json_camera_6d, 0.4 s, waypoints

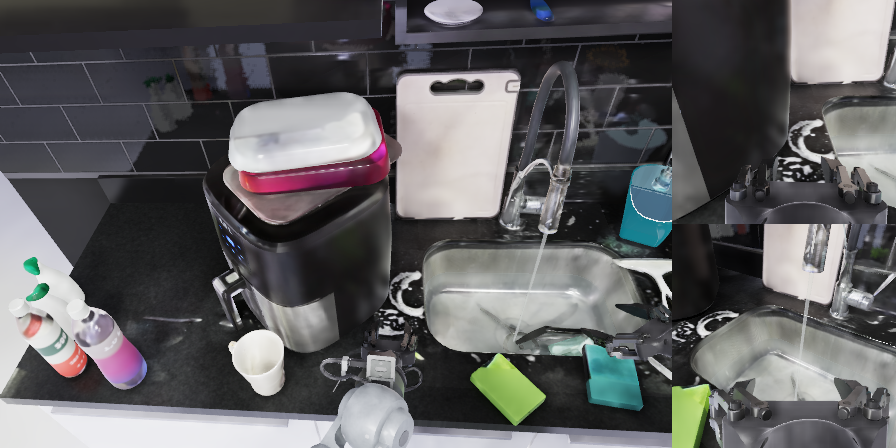R 470 167 867, -38 -11 92, 86 -41 30, 89. L 109 193 946, 17 -32 93, 98 4 -17, 50. Camera 899, -8 -69 -72
{"right": {"position": [0.470, 0.167, 0.867], "rotation": [-0.348, -0.904, -0.249, 0.857, -0.414, 0.305], "gripper": 0.089}, "left": {"position": [0.109, 0.193, 0.946], "rotation": [-0.015, -0.948, -0.318, 0.984, 0.042, -0.170], "gripper": 0.050}}

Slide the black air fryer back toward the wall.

{"right": {"position": [0.470, 0.167, 0.867], "rotation": [-0.348, -0.904, -0.249, 0.857, -0.414, 0.305], "gripper": 0.089}, "left": {"position": [0.138, 0.151, 0.998], "rotation": [0.054, -0.941, -0.334, 0.959, 0.142, -0.244], "gripper": 0.045}}
